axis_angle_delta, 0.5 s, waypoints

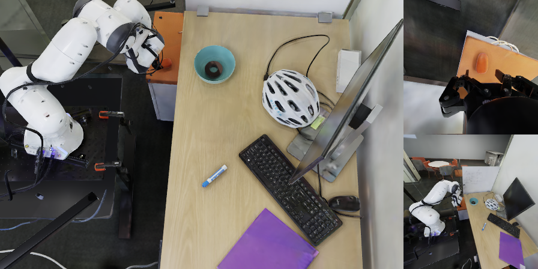R 333 455 -147, 26 9 -96, -23 97 3, 79. Camera 518 -564 1619, 0 34 -94, 100 -1 0

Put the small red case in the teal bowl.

position: 1.3 1.5 -6.3; rotation: 0.37 0.91 0.17 1.2; gripper: 7.9
